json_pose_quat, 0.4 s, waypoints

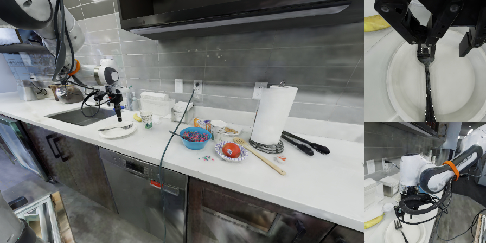R 470 398 96, 0 2 -100, -40 -92 -2, 42. Camera 165 -393 402, 70 59 -40, 65 -76 1
{"arm": {"position": [0.470, 0.398, 0.096], "rotation": [0.009, -0.979, 0.203, 0.003], "gripper": 0.042}}

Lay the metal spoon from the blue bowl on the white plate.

{"arm": {"position": [0.497, 0.229, 0.137], "rotation": [0.013, -0.969, 0.247, -0.012]}}
